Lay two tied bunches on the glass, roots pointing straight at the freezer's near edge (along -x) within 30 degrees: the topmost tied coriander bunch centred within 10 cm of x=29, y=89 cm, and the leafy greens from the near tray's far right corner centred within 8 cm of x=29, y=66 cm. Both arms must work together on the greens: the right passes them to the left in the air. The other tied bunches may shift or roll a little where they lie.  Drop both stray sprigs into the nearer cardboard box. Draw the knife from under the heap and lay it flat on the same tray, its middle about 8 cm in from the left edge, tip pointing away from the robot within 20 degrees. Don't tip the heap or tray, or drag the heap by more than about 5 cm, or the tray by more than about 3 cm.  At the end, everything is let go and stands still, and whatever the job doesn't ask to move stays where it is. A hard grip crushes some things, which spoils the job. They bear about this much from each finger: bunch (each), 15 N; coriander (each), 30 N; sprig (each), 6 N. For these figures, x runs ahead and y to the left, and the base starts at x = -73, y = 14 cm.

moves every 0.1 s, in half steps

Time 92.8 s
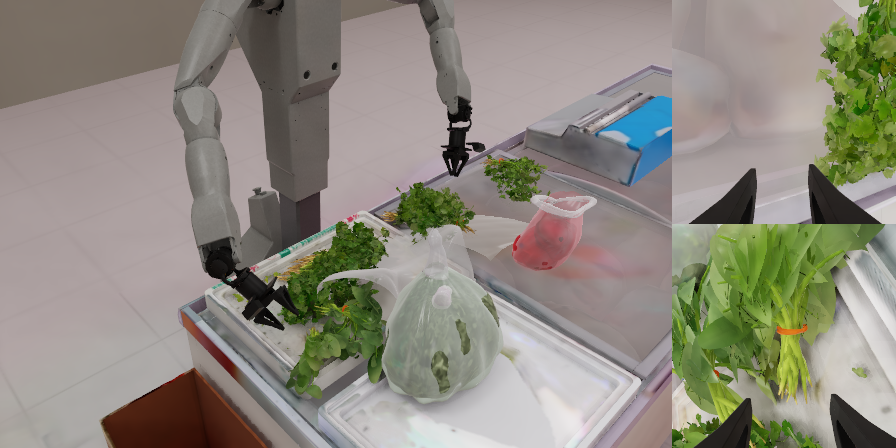C535 R470749510574562472433571481050e405662617 L600755702491581442432453444035e587646818 E500544

L515420519476500508517
L511438515482500508517
L509452511487500505509
L504472504493500502505
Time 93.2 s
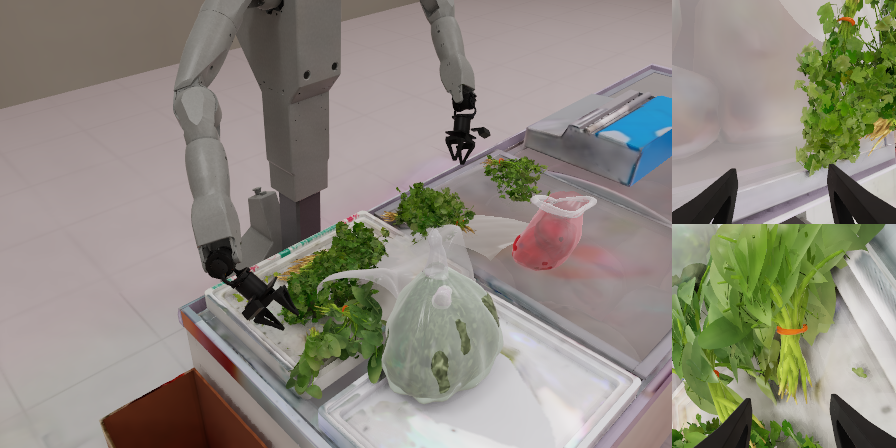C535 R470749510574562472433571481050e405662617 L603745705489574434434445449055e587639824 E500544

L497484497e495500509
L493492493e494506503
L489498498
L485504502
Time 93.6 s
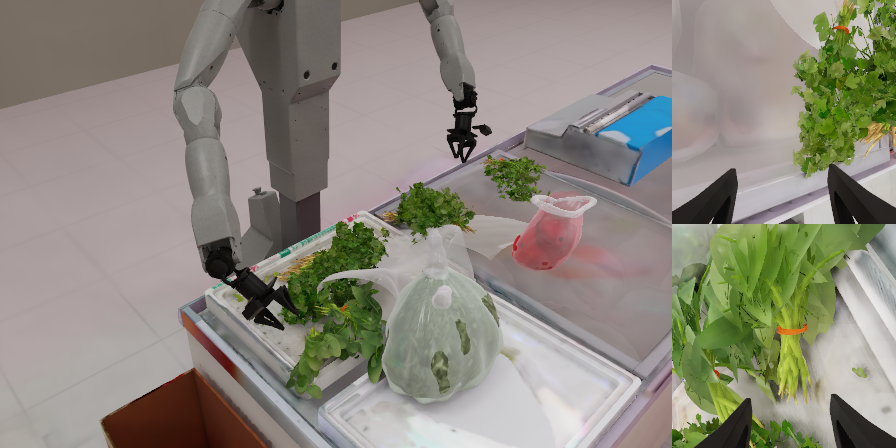C535 R470749510574562472433571481050e405662617 L604744705489573433434444449055e586639826 E500544

L490496496
L495492493
L500494494
L500496497
